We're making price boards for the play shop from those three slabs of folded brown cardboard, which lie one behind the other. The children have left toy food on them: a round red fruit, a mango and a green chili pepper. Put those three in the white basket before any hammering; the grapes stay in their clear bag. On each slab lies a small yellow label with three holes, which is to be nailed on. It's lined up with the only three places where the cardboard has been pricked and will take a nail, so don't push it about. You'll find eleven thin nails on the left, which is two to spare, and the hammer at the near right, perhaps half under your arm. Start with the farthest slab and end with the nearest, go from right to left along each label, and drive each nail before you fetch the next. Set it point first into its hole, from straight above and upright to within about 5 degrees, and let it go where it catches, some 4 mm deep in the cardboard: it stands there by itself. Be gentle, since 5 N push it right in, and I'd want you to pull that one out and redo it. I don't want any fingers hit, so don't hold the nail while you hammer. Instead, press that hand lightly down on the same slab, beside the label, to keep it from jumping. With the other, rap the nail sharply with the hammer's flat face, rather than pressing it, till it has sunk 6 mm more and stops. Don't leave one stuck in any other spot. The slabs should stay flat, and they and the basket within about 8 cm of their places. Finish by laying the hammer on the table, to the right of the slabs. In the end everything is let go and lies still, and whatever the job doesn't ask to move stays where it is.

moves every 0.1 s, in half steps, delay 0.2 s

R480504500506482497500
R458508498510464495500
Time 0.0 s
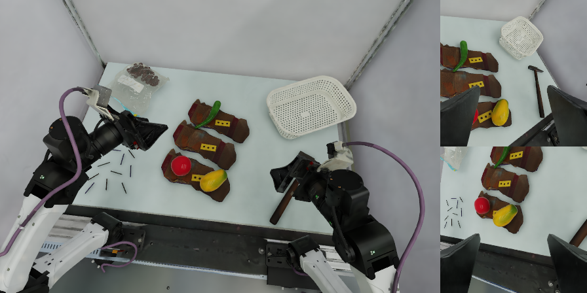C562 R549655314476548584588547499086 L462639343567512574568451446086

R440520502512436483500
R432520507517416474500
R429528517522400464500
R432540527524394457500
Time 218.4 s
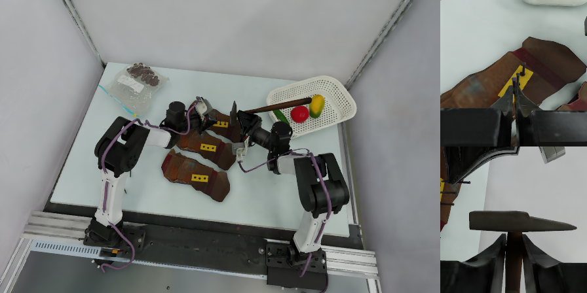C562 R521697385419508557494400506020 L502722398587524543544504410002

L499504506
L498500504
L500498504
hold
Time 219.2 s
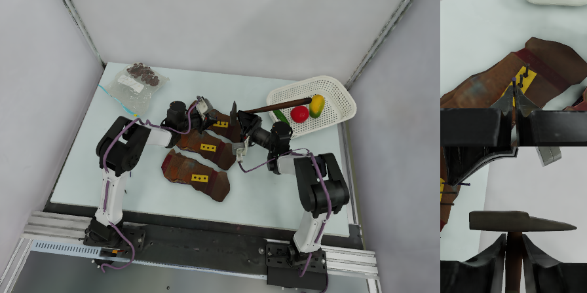C562 R521697385419508557494400506020 L503723400587524544544504411002

L500502498
L502502498
L502504498
L502504498
L502506498
L502506498498500502499
L502506496
L502508496
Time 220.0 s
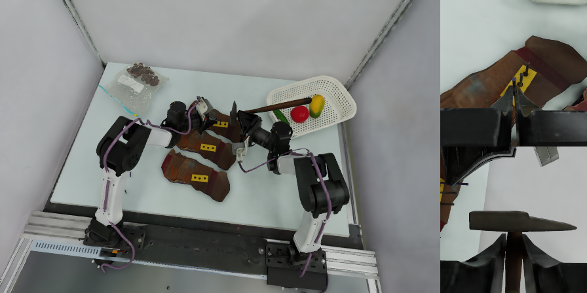C562 R521697385419508557494400506020 L502724400586524544545503411002

L502510496
L502514496
L501514494
L501516494496502502499
L501518494
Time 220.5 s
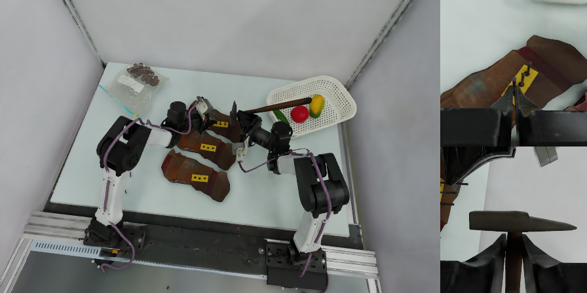C562 R521697385419508557494400506020 L502724400586524545545503411002

L503520494
L503520492
L501516492
L501510492
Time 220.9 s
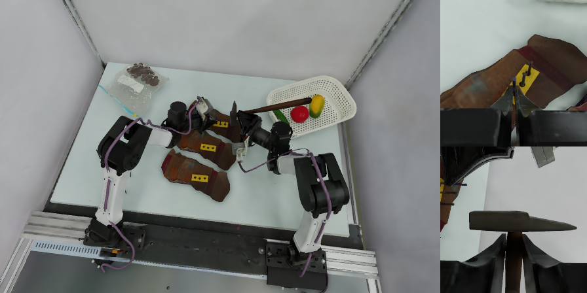C562 R521697385419508557494400506020 L502725400586525545546503411002

L501510490
L501510490
L501510492
L501510492
L501510492
L501510492
L501510492
L501510492
L501508492
L501504494
L501502494
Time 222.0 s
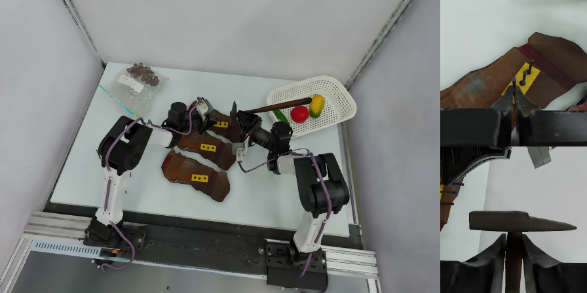C562 R521697385419508557494400506020 L502726400586525545546503411002

L501502494
L501502494
L501502494
L501502494
L501502494
L500500500
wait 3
L500500500500500500529
L500500500500500500529
L500498502500500500525
L499488510506496497500
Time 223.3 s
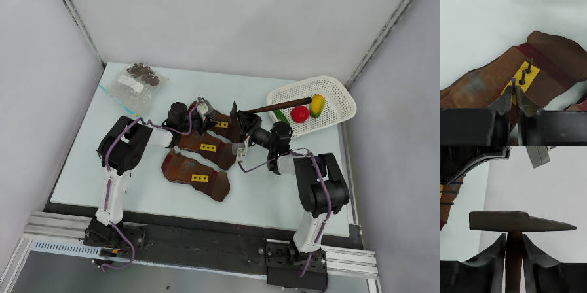C562 R521697385419508557494400506020 L502727399586528542544501410028

L499484514508496497500
L499484514508496497500
L499484514508496497500
L495478513510496497500
L491472511510496495500
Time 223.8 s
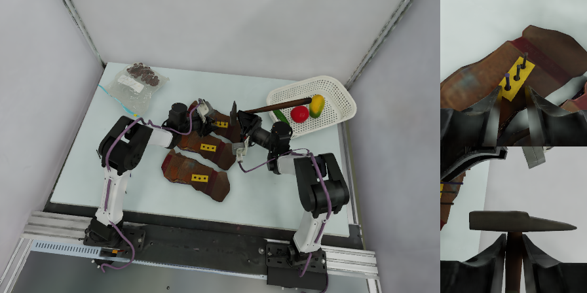C562 R521697385419508557494400506020 L503728398586528542543500410030

L484462506510496495500
L478452500512496495500
L476432500514496495500
L478406504519498492500
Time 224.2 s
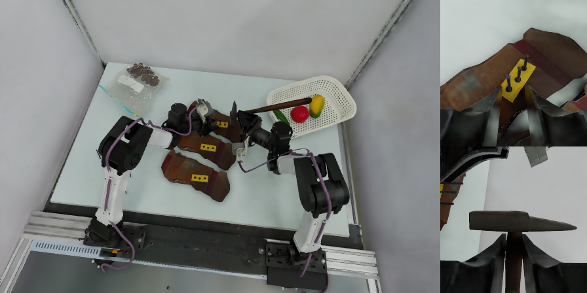C562 R521697385419508557494400506020 L502728398586527542544502410030

L483400512519498492500
L485408514519500492500
R485500514500500502490 L486430522514508495500
R471500527502500504490 L485448530510514497500
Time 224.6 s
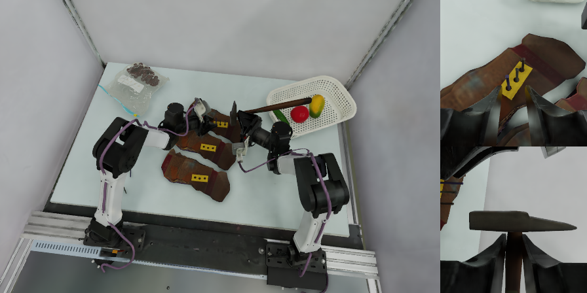C562 R521697385419508557494400506020 L501721397587523544544504410030

R460500540 L482468544506522499500
R451498549 L482486556504526502500
R451494549504500504490 L481524550495530507493
R453492549504502504490 L482560536487532513493
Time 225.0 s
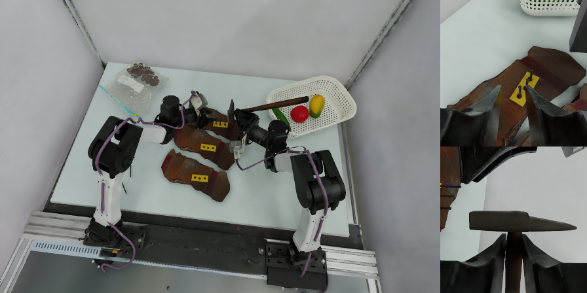C562 R518698388418507557495400506020 L499714402589519541540508409030

R457498549504502504490 L484570524481530514487
R458504544502502504490 L486562518483528512492
R464508540 L487552509485524510488
R469508535 L486548505487518507493
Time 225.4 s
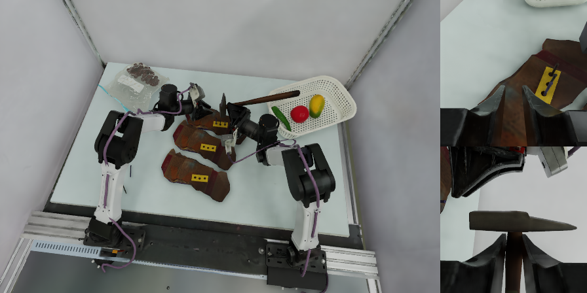C562 R511697395418504557496400503020 L497720411593523530529506405019

R479512526 L488544497488514505495
R486516520 L489540495488510503500
R491522513 L489528495492506503500
R493522511 L490518501496504500500
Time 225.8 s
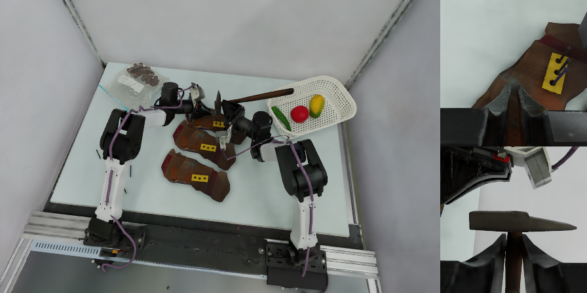C562 R507699399418504557497400503020 L496727412594527522522501403009

R493510509 L492514501
R493498509506500503490 L490514501
R493488507506500503490 L490514503
R493486507506500503490 L492514501
